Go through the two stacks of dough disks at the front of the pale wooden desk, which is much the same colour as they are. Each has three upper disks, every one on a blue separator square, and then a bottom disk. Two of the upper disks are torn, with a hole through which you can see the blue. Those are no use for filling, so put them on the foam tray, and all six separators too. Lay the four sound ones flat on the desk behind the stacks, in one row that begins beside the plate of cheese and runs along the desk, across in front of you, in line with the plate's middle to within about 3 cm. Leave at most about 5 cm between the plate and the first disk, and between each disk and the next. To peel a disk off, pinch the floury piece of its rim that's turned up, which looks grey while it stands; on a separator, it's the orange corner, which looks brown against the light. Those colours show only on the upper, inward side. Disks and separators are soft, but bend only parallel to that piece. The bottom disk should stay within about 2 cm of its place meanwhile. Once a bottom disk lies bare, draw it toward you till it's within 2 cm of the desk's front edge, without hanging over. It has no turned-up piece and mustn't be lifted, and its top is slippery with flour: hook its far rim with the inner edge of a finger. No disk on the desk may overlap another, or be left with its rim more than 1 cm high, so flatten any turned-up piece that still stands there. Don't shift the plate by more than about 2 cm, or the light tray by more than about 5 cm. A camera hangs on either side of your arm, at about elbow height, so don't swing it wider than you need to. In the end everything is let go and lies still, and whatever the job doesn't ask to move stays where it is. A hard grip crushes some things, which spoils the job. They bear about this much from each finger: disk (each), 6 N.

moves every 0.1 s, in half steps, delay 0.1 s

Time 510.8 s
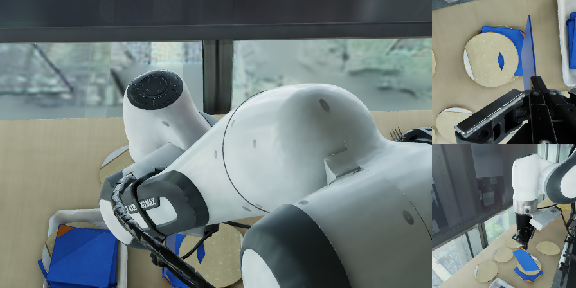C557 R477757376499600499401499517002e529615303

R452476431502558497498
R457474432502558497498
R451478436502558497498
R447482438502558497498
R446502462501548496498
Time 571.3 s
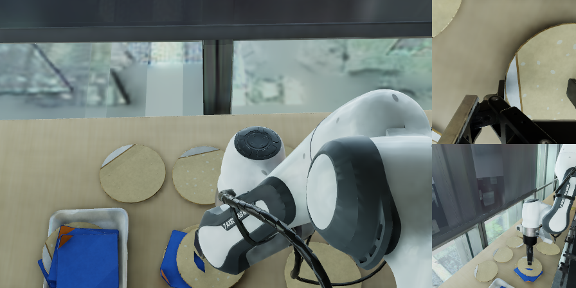C557 R503801382489599494412488454072e547645329

R502504507500478500500
R502508504497484500500
R502508501497490500500
R502506501497492500500
R502502501497494500500
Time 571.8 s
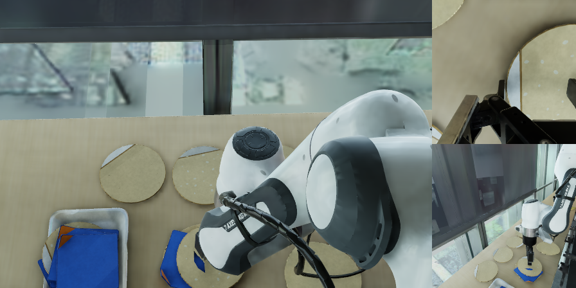C557 R503802383490599495416488448072e547645329

R502500501497494500500
R502500501497494500500
hold
hold
hold
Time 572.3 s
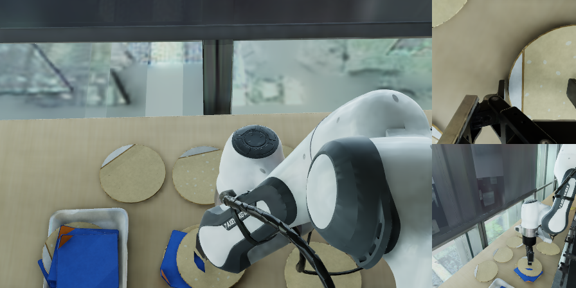C557 R504802383490599494417489446072e547646329

hold
hold
hold
hold
hold
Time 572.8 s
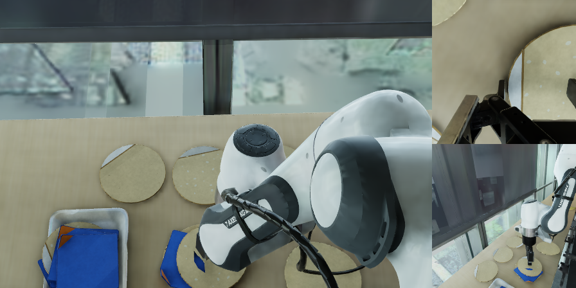C557 R504802383490599493417487445072e548646329

R500502500
hold
R497502498
R494502495
R486494492
R482486488
R475476483
R473470479
R476470476
R480472474
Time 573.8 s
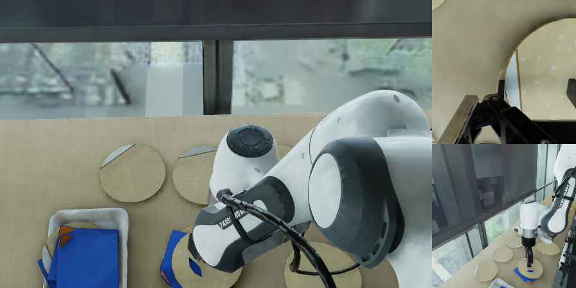C557 R499801382488599493418486444072e547646329

R490476477501504496500
R498478480501506496500
R502480484501506496500
R506482487501506496500
R506482489501506496500
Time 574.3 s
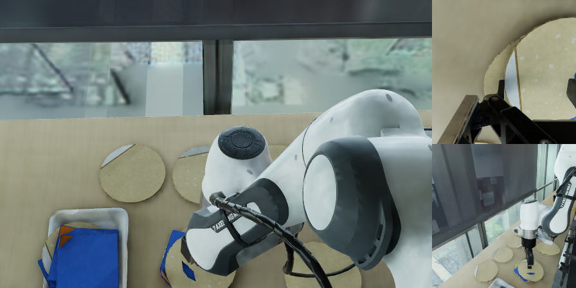C557 R497800380488599492419486443072e546645329

R506482489501506496500
R505484491
R505488494
R505494497
R504498501
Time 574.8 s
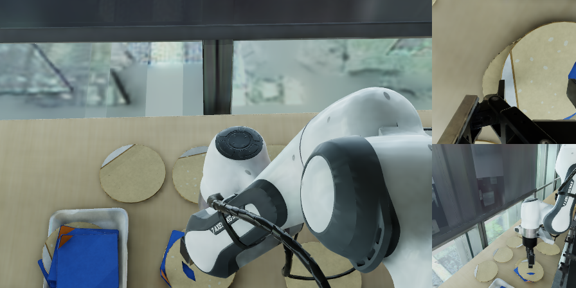C557 R497798379490599493417487445072e545642328

R502502501
R500504503
R498506503
R496504502
R495504503
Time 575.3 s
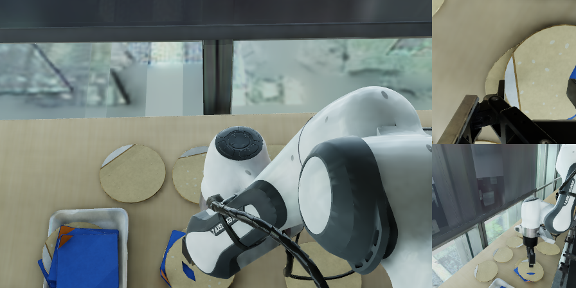C557 R498797379491599493417488446072e544641327

R495504503
R496504502
R496506502
R497506500
R497506500
R497506500
R499504502
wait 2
R499500504
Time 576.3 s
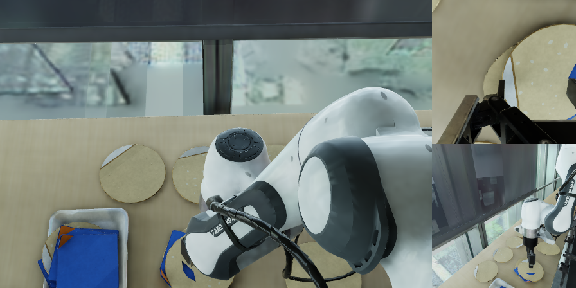C557 R498798379490599493417488446072e544642327

R499500504
R492476501501500498468
R485452496501500498468
R460444483505502494471
R446440472506504489480
R443446460506506487489
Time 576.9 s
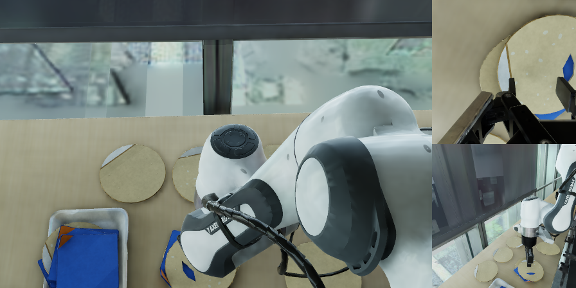C557 R494795380490599495417488445046e543640326

R463458463503506487500
R479464468503508487500
R493468474504508488500
R499472476503508487500
R499472476503508490500
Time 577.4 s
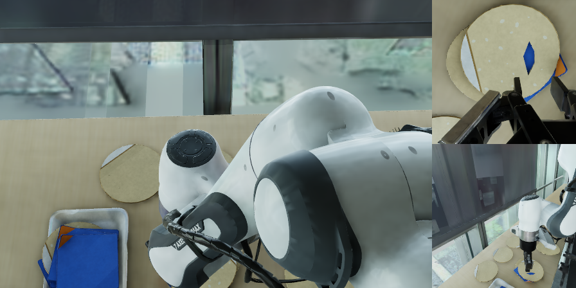C557 R483791376493600498416493446039e533636323

R497474478503506490500
R502474478503506490500
R503476480503506490500
R503476480503506490500
R503476480503506490500
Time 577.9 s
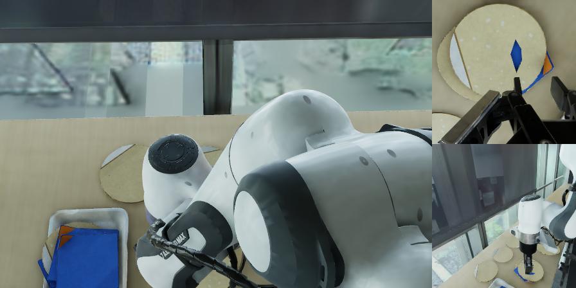C557 R479789374496600499415496448039e529634321

R509478482502504491500
R515480484502504491500
R520482488499504492500
R523482487499504492500
R523482487499504492500
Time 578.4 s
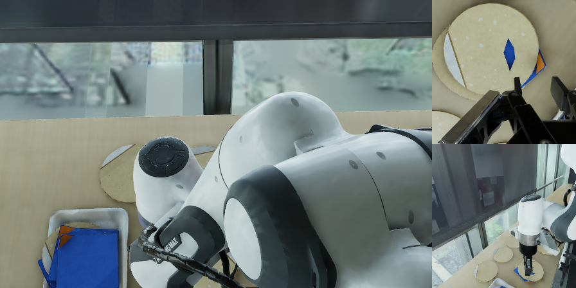C557 R477788373496600500415497448039e527633320

R523482487499502492500
R519484489501502493500
R513488493
R508492493
R502498497
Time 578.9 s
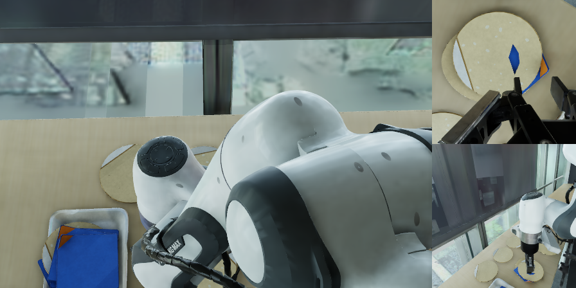C557 R480786372500600500414500449039e527631318

hold
R497504500
R498504503
R498504503
R498504503
R498504503
R498504503
R498504503
R498504503
R498504503
R496504502
R496504502
R498504503
R498504503
R498504503
R487522497
R479536491
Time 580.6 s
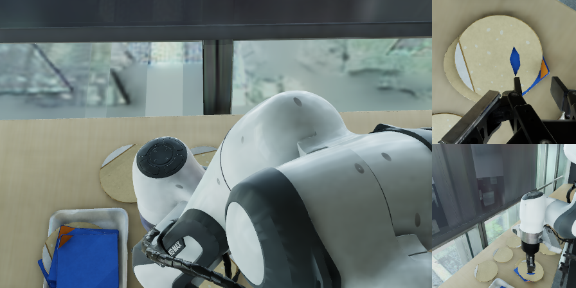C557 R480786371500600500414500449039e527631318

R474542487500498500500
R476546491
R481540498
R488534503
R491526505
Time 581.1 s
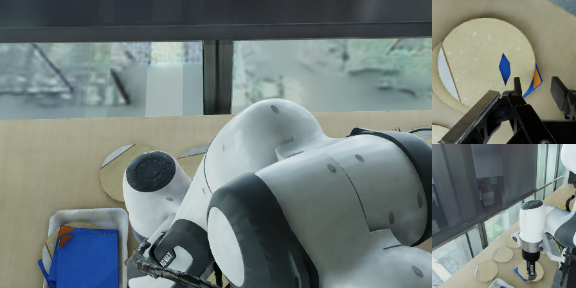C557 R477793369501600499415501448039e523636320

R493522505
R493520505
R495520503
R495520503
R495516503
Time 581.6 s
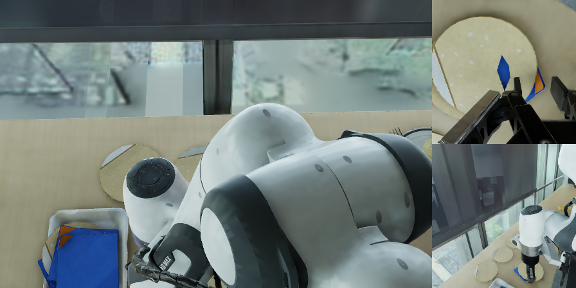C557 R477797369502600499415501448039e522639321

R493510502
R493506502
R495502503
R495500503
R495500503
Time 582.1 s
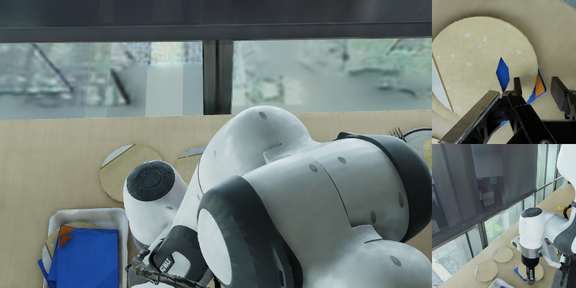C557 R477799369501600499415501448039e521640322

R496500502
hold
hold
hold
hold
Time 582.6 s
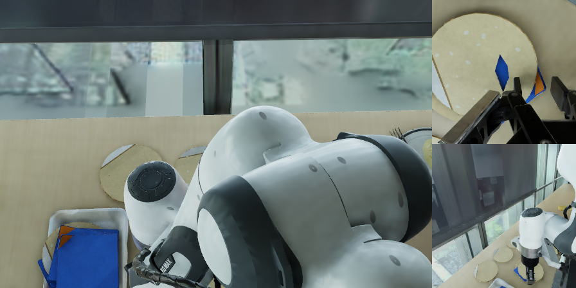C557 R476799369500600500414500448039e521641322

hold
hold
R501498498500500500460
R501498498500500500460
R501498498500500500463
R501498498500500500473
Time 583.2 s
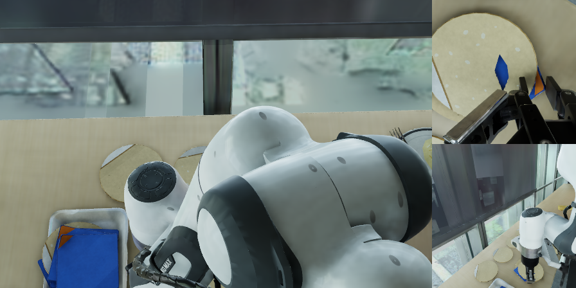C557 R476799369500600500414500449023e521641322

R501498498500500500482
R501498498500500500491
hold
hold
hold
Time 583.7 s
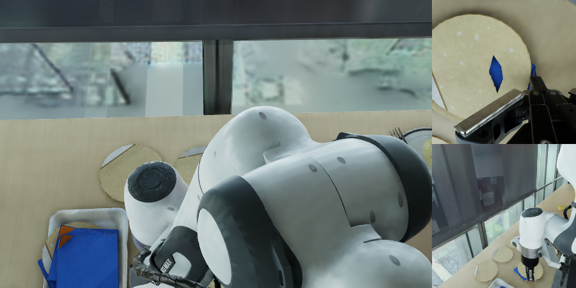C557 R476799369500600500414500449002e521641322

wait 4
R489496504500512500498
R477494510500524500498
R465492515500534500498
R457492522500540500498
R454490525498544499498
R456492526498544499498
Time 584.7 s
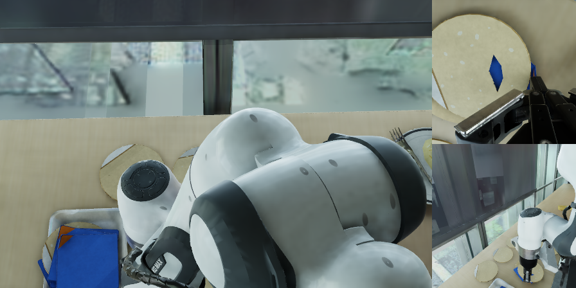C557 R472798371499600501407499463002e519641321

R460492524497542498498
R466496524497538498498
R471498520495532496498
R480502515495522496498
R483504512494520498498
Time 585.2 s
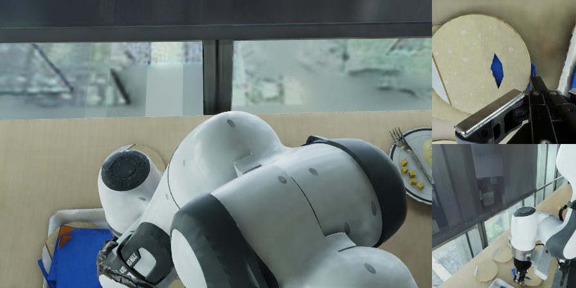C557 R466795374499600502401499485002e515641320

R483504512494520498498
R482504513494522498498
R479504514494522498498
R480506512496518499498
R484508508496512499498
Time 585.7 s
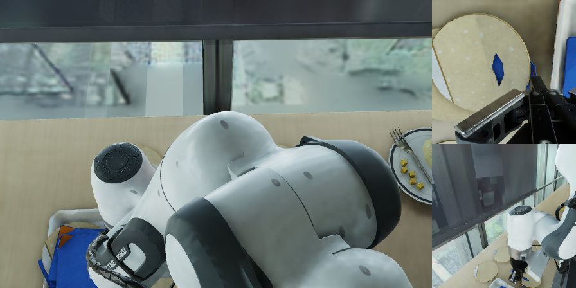C557 R463794376499600502400499497002e514641319

R489512504495508496498
R493512502495506496498
R495512503494504498498
R495512503494502498498
R495510503
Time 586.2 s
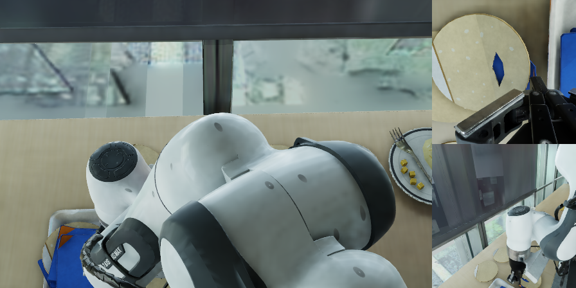C557 R462794376500600502400499501002e513641319

R493508502
R494504501
hold
hold
hold
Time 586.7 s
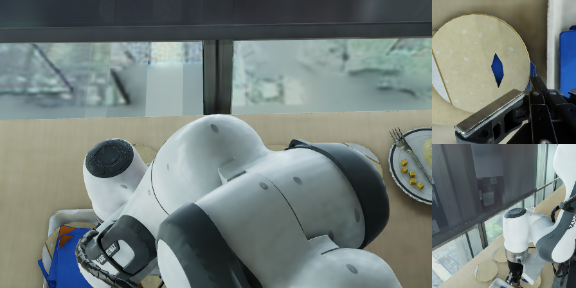C557 R462796377500600500400500502002e512643319

hold
hold
hold
hold
hold
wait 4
